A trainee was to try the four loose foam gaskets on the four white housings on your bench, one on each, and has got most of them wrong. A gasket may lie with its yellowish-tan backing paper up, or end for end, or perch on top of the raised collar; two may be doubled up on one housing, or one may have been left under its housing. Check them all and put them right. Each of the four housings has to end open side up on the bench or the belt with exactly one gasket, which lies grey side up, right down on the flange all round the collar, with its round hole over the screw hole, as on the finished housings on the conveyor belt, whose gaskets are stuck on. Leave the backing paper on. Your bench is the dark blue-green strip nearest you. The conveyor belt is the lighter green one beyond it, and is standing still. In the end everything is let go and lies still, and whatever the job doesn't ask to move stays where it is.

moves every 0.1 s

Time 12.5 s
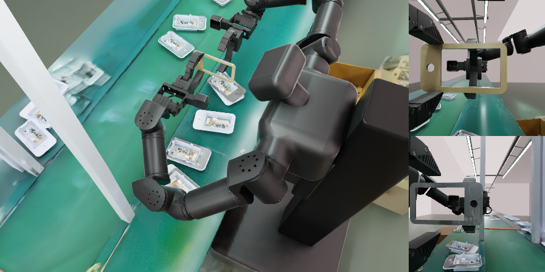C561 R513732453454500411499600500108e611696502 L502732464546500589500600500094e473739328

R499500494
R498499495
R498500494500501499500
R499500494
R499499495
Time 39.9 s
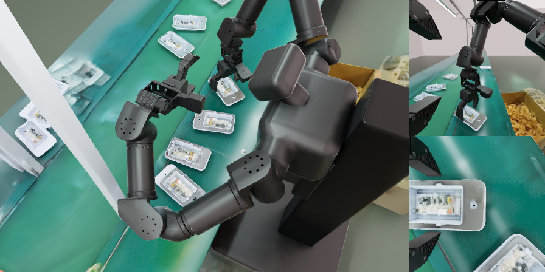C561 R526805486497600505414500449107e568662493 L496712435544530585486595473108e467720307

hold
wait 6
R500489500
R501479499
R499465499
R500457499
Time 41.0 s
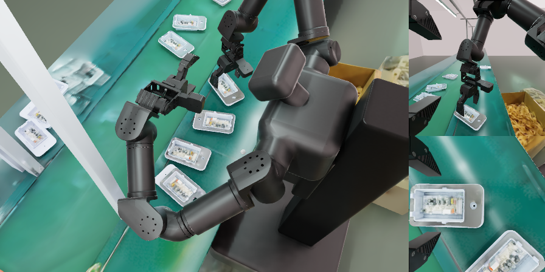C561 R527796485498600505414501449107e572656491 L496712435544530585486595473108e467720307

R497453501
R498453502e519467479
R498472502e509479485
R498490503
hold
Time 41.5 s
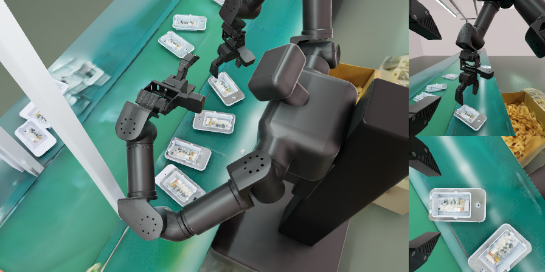C561 R527782486497600506414501449107e578646485 L496712435544530585486595473108e467720307

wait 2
L501502500e500500501
L505509501498502502500e499498502
L509518501495503504500e497494504
L513527501493504505500e496491505
L517535499491505507500e495488505
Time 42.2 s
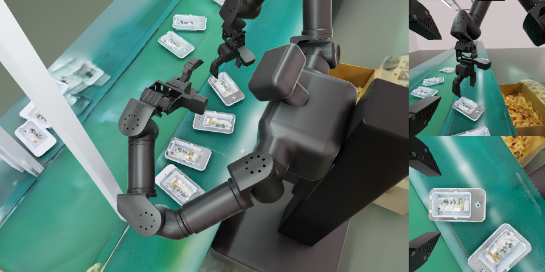C561 R527782486497600506414500449107e578645485 L500721435545539580479592467108e466718308

L518543496489506508500e495485506
L517549492488507510500e494483507
L515556487486507511500e495481507
L512559481484507512500e495478506
L506562474483507512500e496476505
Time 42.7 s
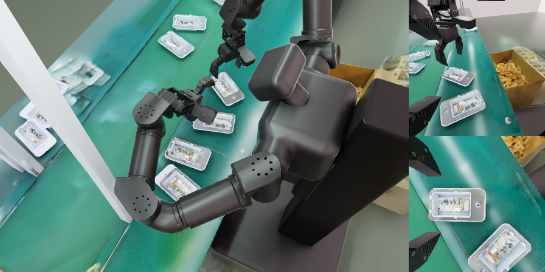C561 R527782486497600506414500449107e578645485 L506748428543565563458576450108e464708311

L499563467483506513500e497475504
L492562459482506514500e498475502
L486559452481505513500e499474502
L481555448481504513500e500473501
L476550443482504513500e501474499
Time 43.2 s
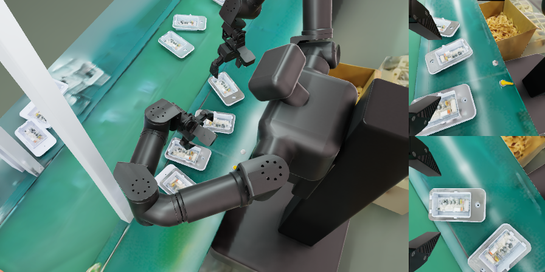C561 R527782486497600506414500449107e578645485 L499778405528589535438545435108e463696311

L473542441482503512500e502474498
L471535440483502511500e503475497
L470529440484501511500e504477496
L472522442485500509500e505479495
L475516447487500508500e505482495
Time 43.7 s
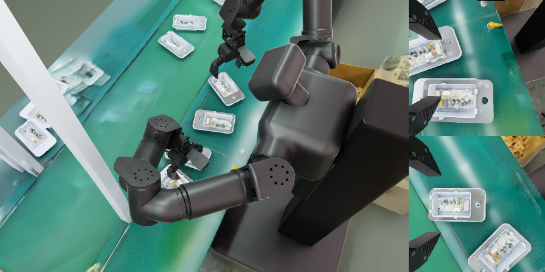C561 R527782486497600506414500449107e578645485 L484794376511599508431513428108e465685309

L478511454489500507500e505484495
L483508462491500505500e504487496
L487505472494500503500e503490497
L492502483496500502500e502494498
L496500493e501497500
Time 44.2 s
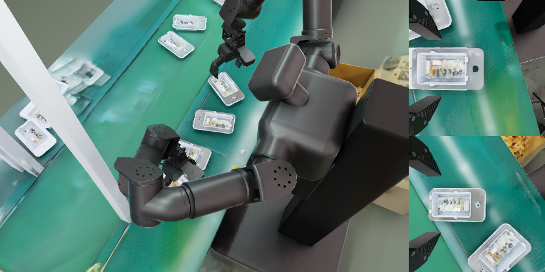C561 R527782486497600506414500449107e578645485 L477797362504600496431500427108e466680308

L499500498
hold
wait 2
L500508500
L500514500
L501514499
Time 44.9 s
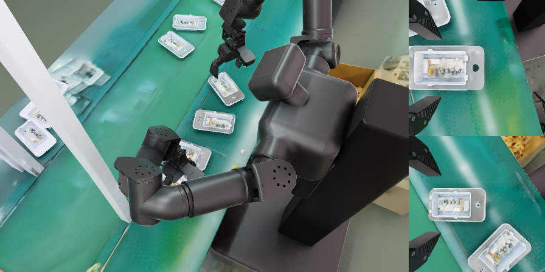C561 R527782486497600506414500449107e578645485 L477800362503600496431500428108e466681309

L500512500
L500507500
L500506500
L500506500
L500506500
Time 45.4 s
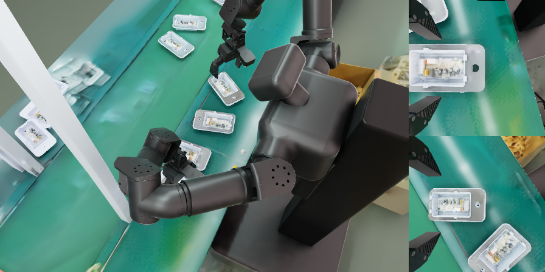C561 R527782486497600506414500449107e578645485 L477804362504600496431500428108e465683310

L500506500
L500505500
L500505499
L500505499
L500504499
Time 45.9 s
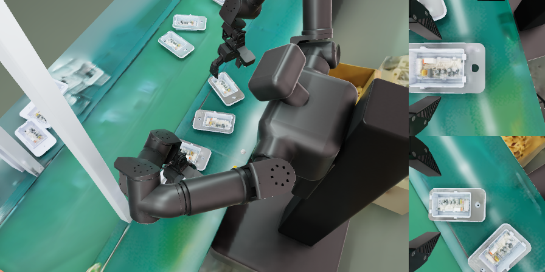C561 R527782486497600506414500449107e578645485 L477806362504600496431500428108e465684311

hold
hold
hold
L500500500500500500480
L500500500500500500480
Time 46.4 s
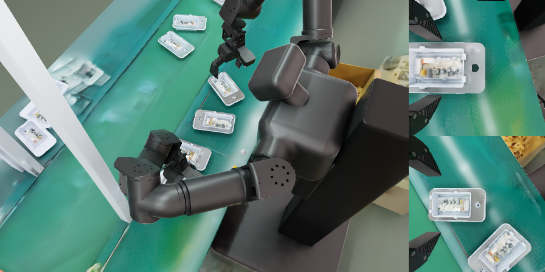C561 R527782486497600506414500449107e578645485 L477806362504600496431500428101e465684311

L500500500500500500483
L500500500500500500492
L500500500500500500494
L500499500500500500494
L500499500500500500494
L500486500500500500504
L499473501
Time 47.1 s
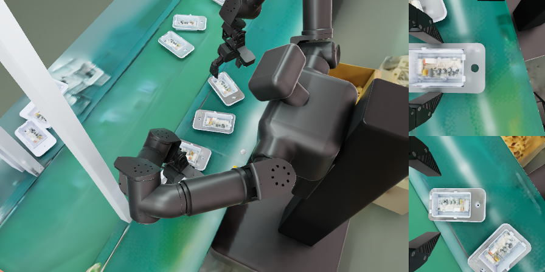C561 R527782486497600506414500449107e578645485 L477802361504600495431499428095e465683310

L498472503501493501500
L498476503501486501500
L499487501499471501500
L499496500498457502500
L502500498498453501500
